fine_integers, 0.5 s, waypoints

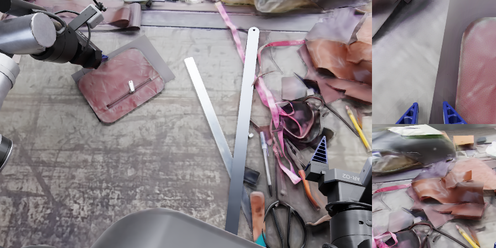R 434 -215 200, 95 15 -29, 16 -99 0, 103. L 524 401 13, 51 -23 -83, -39 -92 1, 23. Camera 129 1 861, 33 13 -94, 37 -93 0
43434,-21507,19959,-24385,-1986,-18140,10340,52447,40081,1304,28337,-5759,8607,2321

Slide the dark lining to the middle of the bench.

43434,-21507,19959,-24385,-1986,-18140,10340,52605,40055,1348,28487,-5689,8576,1916
